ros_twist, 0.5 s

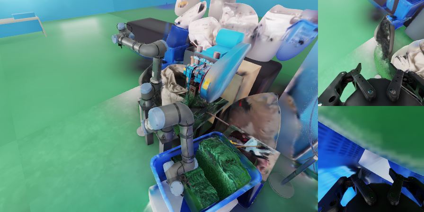R -115 -619 -88, 21 31 -93, 45 -87 -20, 88. L -20 796 478, 15 46 -88, 94 -35 -3, 87. Camera -424 -998 1151, 32 68 -66, 91 -42 0

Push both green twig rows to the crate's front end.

right_twist: {linear: {x: -0.005, y: -0.010, z: -0.004}, angular: {x: -0.11, y: -0.30, z: 0.68}}
right_gripper: {position: 0.088}
left_twist: {linear: {x: 0.000, y: 0.000, z: 0.000}, angular: {x: 0.00, y: 0.00, z: 0.00}}
left_gripper: {position: 0.087}
